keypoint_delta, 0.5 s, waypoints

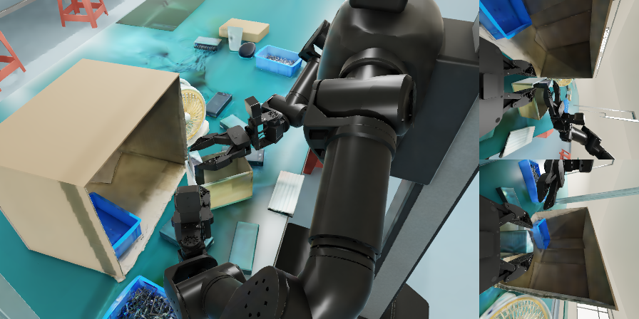R -125 715 758, -91 13 -39, -40 0 92, 68. L -118 699 623, -12 24 96, 99 0 12, 30. Camera 872, 0 69 73, 100 0 0

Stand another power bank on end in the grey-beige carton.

R502506503503505495498504502 L500500500499500500499500500
